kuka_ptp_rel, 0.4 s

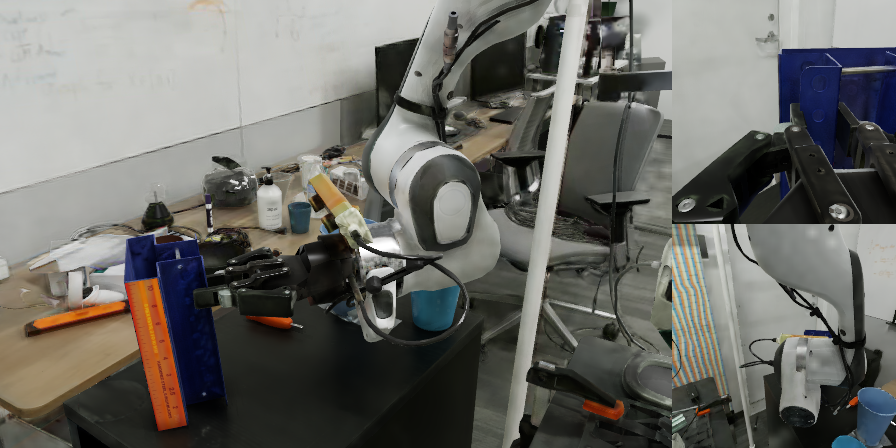R joints -36 34 24 -140 113 109 1, 540 134 156, 64 77 -4, 77 -64 0, 27. Camera 81 565 475, 51 -78 -36, -83 -55 0

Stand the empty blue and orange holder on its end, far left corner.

PTP_REL {A1 0.21, A2 -0.09, A3 -0.02, A4 -0.10, A5 0.45, A6 0.16, A7 -0.15}
GRIP(49.9)
